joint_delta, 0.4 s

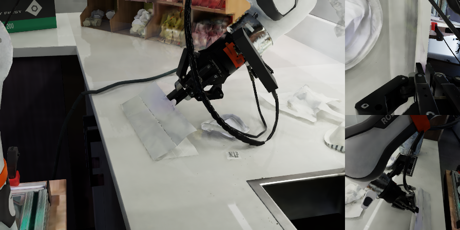R joints 28 35 5 -96 19 83 -69, 335 325 59, -80 -9 -59, -59 -5 81, 9. Camera 159 -564 395, 17 91 -38, 98 -19 0

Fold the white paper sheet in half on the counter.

R497529501533491478489491
